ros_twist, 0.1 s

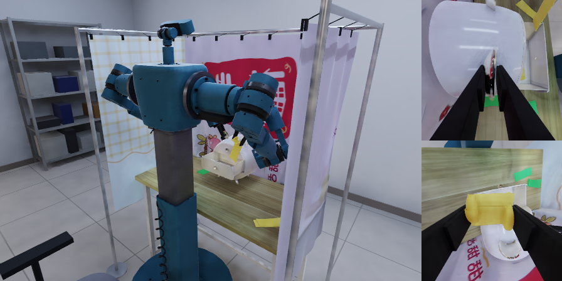R 326 -120 311, -7 38 -92, 20 91 36, 49. L 462 73 266, 0 -53 -85, -100 -1 1, 12. Camera -692 -782 750, 72 60 -34, 64 -77 0

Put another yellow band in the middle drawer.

right_twist: {linear: {x: -0.024, y: 0.056, z: -0.035}, angular: {x: -0.09, y: -0.08, z: 0.17}}
right_gripper: {position: 0.044}
left_twist: {linear: {x: 0.000, y: 0.000, z: 0.000}, angular: {x: 0.00, y: 0.00, z: 0.00}}
left_gripper: {position: 0.007}
